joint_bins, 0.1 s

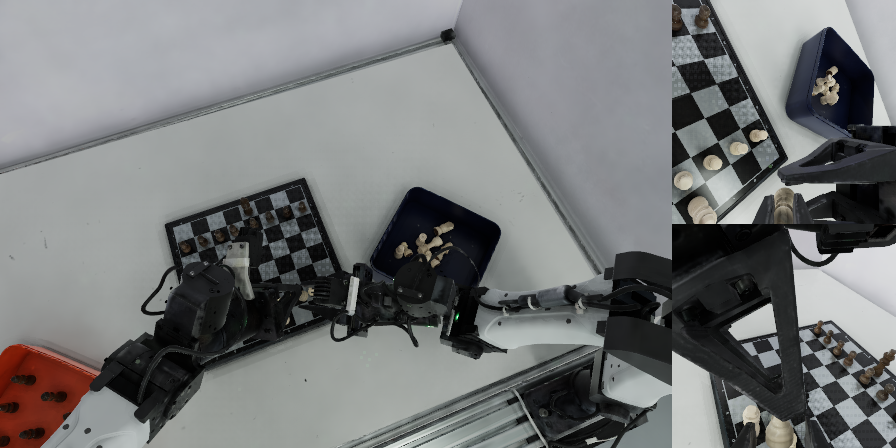R joints 48 104 37 52 -12 -11, 282 -28 126, 47 85 -25, 88 -45 13, 29. L joints -48 104 70 -7 17 -37, 293 -2 145, 25 -72 -64, -43 -68 59, 10. Camera 127 -12 771, 36 -14 -92, -36 -93 0

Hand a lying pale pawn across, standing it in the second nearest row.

127 117 122 118 128 128 78 128 125 127 126 128 128 0
